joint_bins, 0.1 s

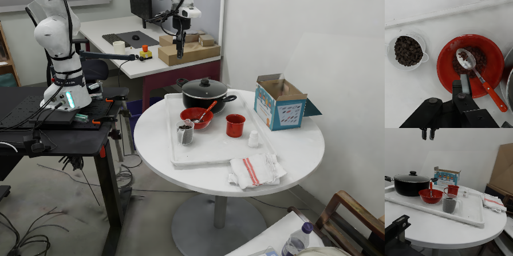R joints -2 -4 8 -131 -3 123 12, 488 44 355, -6 -4 -100, 6 100 -4, 40. Camera 570 -1215 767, -2 85 -53, 100 3 1

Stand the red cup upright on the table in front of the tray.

127 133 127 131 128 129 126 114
